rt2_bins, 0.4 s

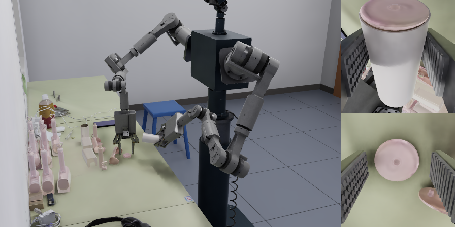R 414 -97 27, 0 0 -100, 98 -19 0, 51. L 287 3 110, 27 -72 -64, 35 69 -63, 41. Base. Camera 771 1597 846, -30 -89 -34, -95 32 0

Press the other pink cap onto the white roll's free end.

0 128 128 123 128 128 128 86 127 128 127 159 74 70 160 128 128 128
